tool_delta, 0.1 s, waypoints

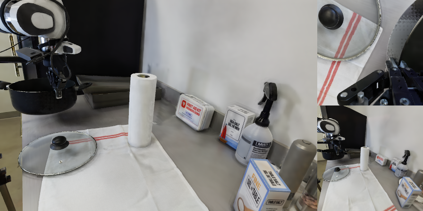R -369 282 690, -1 100 -2, -77 1 64, 4. Camera 448, 4 39 92, 100 -9 0

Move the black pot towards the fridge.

R488511524500497499496
